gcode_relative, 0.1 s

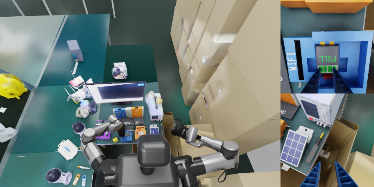R 362 -278 173, 52 25 -82, 43 -90 0, 26. L 381 169 52, 0 -18 -98, -100 0 0, 21. Camera -94 36 1450, 55 -3 -83, -5 -100 0

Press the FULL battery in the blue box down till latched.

T1 G91 G1 X0.0 Y0.0 Z0.0 A0.0 B0.0 C0.0 S25.9
T2 G91 G1 X1.4 Y-0.3 Z2.8 A-0.1 B-0.1 C-0.1 S20.2
